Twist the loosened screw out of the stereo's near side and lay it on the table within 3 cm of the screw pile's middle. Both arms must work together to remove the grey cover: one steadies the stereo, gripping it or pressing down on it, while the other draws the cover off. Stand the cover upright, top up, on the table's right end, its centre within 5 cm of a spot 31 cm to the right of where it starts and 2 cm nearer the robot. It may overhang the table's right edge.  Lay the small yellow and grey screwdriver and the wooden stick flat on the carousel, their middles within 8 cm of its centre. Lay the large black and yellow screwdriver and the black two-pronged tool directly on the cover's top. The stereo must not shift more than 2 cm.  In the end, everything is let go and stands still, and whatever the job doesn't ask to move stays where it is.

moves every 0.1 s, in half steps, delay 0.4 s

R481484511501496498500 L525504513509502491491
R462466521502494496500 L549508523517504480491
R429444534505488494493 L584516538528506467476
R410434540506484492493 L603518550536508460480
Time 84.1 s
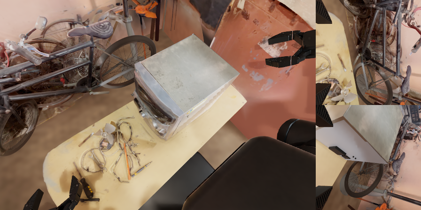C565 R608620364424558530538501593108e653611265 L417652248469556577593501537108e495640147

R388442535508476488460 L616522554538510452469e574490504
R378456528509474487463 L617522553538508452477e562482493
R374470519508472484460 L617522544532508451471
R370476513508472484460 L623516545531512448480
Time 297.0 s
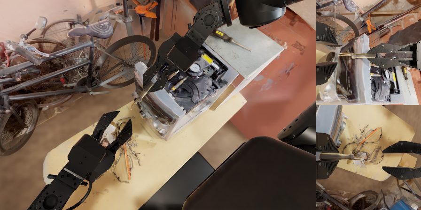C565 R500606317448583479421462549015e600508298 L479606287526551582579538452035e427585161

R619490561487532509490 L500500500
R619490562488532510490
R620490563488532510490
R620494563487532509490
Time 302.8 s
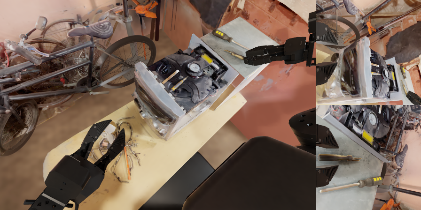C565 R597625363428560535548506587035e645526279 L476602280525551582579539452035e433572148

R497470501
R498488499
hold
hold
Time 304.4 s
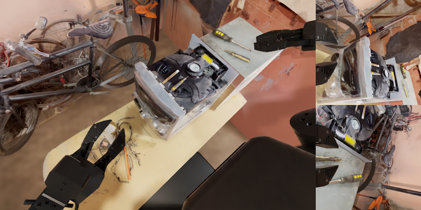C565 R597607364426555538549506587035e641520270 L476602280525551582579539452035e433572148

done
